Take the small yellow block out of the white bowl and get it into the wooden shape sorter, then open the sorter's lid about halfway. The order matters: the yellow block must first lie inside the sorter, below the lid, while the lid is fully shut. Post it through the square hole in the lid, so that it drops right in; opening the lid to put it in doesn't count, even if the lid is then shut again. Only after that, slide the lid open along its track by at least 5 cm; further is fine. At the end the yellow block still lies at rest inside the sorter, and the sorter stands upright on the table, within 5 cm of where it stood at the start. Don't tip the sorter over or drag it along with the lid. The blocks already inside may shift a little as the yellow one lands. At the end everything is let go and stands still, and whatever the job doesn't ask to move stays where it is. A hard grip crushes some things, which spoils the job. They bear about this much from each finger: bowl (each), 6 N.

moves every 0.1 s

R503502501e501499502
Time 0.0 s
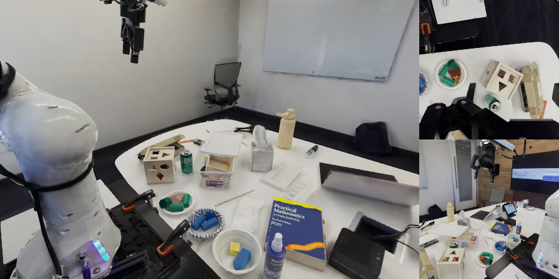C526 R434517428470595509447476581088e402459314

R513509505500503500500e504497507
R529519510500507499500e508494514
R550532515499511499500e514490524
R570547517498515498500e521487534
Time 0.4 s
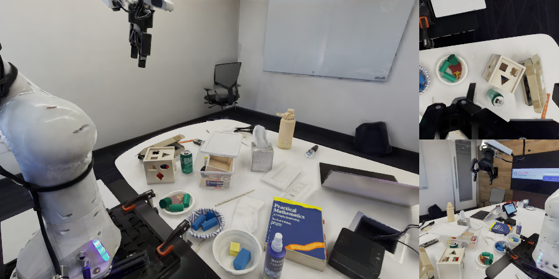C526 R439520430471595511450476583088e403458316

R585561516497519498500e529485542
R597574511496521497500e537485549
R605586502495523496500e545487552
R609596491494524495500e552490554
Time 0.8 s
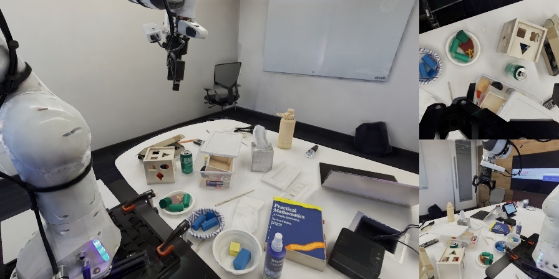C526 R470543433478597514469479593088e413454329

R577571490495518497500e540494540
R576576481494518497500e545498540
R578583471494519495500e550502539
R586598454493521493500e560507540
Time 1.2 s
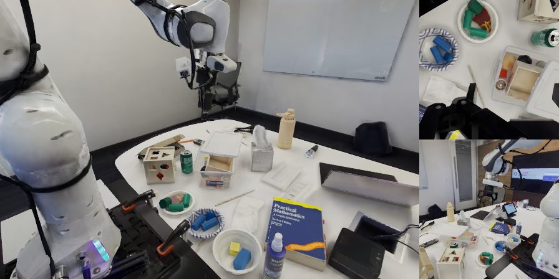C526 R491564429483598513484484597088e424453340

R563577461494516495500e548507530
R557584451493516496500e554512530
R552587444493516495500e558517528
R550597430493517494500e565523525
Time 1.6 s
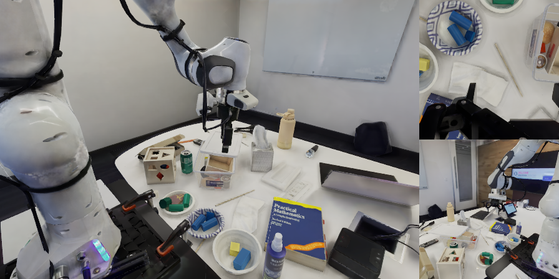C526 R512593412491599509502491600088e443456350

R542603418493517495500e571529522
R529602416493515496500e573534517
R515594421494514496500e569537512
R505583428495512496500e562538507
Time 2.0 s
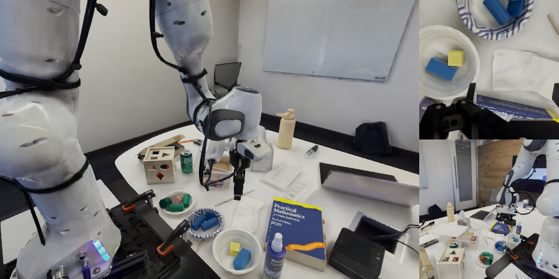C526 R521623386497600503517497598088e462465355

R497570437496511497500e554537502
R492557446497509498500e545533499
R490545456498507498500e536529497
R491533466499506498500e527522496
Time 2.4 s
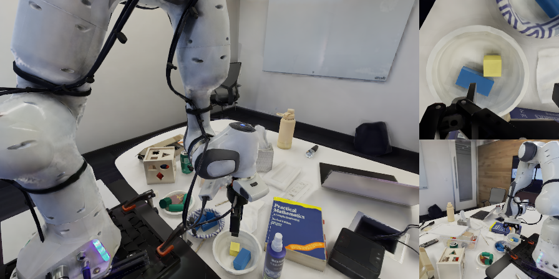C526 R518641369499600500525500597088e476475355

R494521478499504498500e517515497
R497510488e509507498
R500502495
R501498498
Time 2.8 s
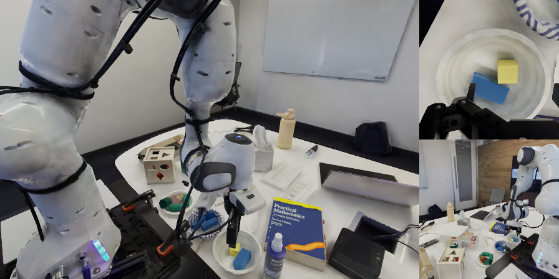C526 R517645365499600499527501596088e480479355

R502497498
R501497498
R501497498
R500497498
